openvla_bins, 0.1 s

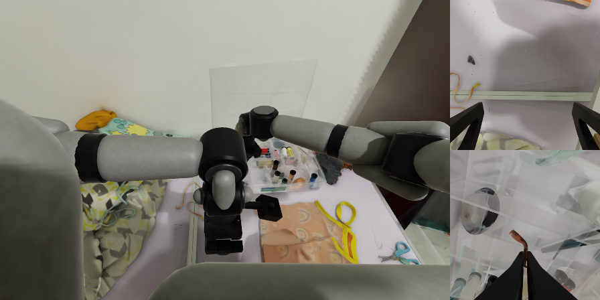R 57 41 720, 0 69 72, -41 -66 63, 3. L -6 175 478, -1 69 72, 6 72 -69, 84. Base. Camera 607, 1 -70 -72

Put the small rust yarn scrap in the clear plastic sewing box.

128 128 129 129 128 128 0 128 128 128 128 128 128 239 128 128 128
